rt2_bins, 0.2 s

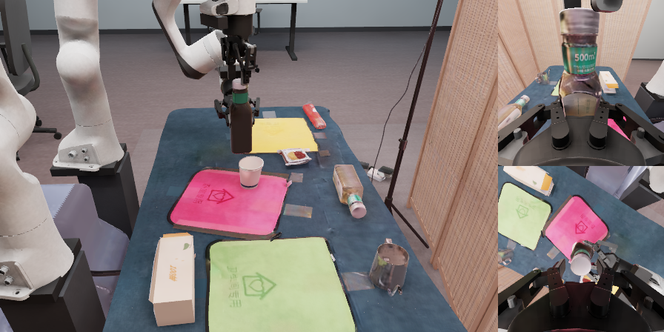R 466 77 349, 0 -4 -100, -50 87 -3, 58. L 470 81 218, 8 -95 -31, -100 -9 0, 50. Camera 447 -876 659, 4 85 -52, 100 -5 0

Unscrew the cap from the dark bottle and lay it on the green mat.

0 128 128 127 128 128 128 81 128 128 128 128 128 128 166
